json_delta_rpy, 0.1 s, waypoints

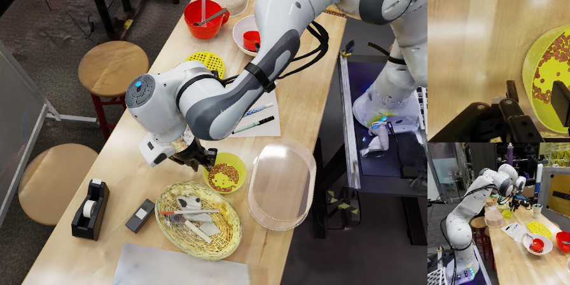R 568 310 61, -32 3 -95, -94 12 32, 35. Camera 521 647 872, 2 -45 -89, -100 -7 1

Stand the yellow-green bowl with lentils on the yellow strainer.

{"arm": {"position": {"x": -5.9, "y": -2.1, "z": -14.6}, "rotation": {"roll": 0.1, "pitch": -1.4, "yaw": -0.6}, "grip": 0.42}}
